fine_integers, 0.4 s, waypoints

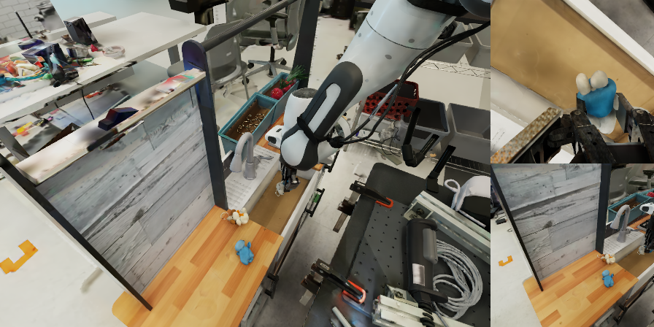R 558 -113 145, 1 4 -100, -69 73 2, 34. Camera 346 403 800, 42 -56 -71, -80 -60 0
55840,-11313,14452,-11509,28968,443,3429

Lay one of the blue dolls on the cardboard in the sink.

57538,-16561,11159,-12192,28928,160,0
